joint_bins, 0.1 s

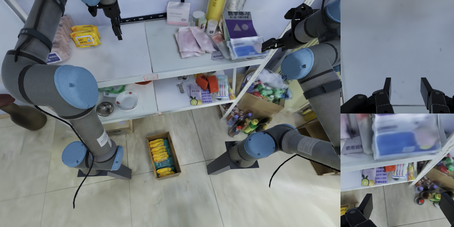R joints -72 -54 -111 -76 81 15, 378 -493 1180, 49 -1 -87, -1 -100 1, 87. L joints -96 -106 -65 -99 90 -105, 587 233 1128, 0 0 -100, 99 14 0, 41. Camera -180 -3 1691, 45 -2 -89, -5 -100 0

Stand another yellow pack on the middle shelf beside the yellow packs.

128 128 128 128 128 128 254 108 139 115 129 128 109 117
